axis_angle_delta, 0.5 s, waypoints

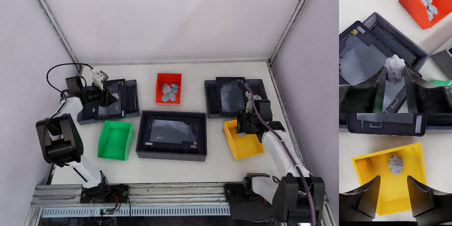R 264 -312 95, 60 1 -80, 1 -100 0, 52. L 426 299 124, 61 -63 -49, -67 -74 12, 32. Camera -174 -1 953, 52 3 -85, -1 -100 -3

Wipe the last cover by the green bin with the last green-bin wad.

right position: 0.0 0.0 0.0; rotation: 0.61 -0.18 -0.77 0.1; gripper: 5.3
left position: 6.9 -11.7 7.1; rotation: 0.43 0.13 0.89 20.0; gripper: 1.2
